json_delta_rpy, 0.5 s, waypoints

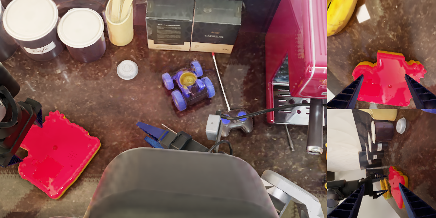R 298 43 129, 56 80 -23, -13 -19 -97, 72. L 278 311 56, 0 0 -100, 94 -34 0, 86. Camera 61 -13 931, 34 2 -94, 7 -100 0

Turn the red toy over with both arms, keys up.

{"right": {"position": {"x": -0.5, "y": 2.6, "z": -1.1}, "rotation": {"roll": 0.0, "pitch": 0.1, "yaw": 0.0}}, "left": {"position": {"x": 22.6, "y": 13.2, "z": 0.5}, "rotation": {"roll": 0.1, "pitch": -0.1, "yaw": 3.4}}}
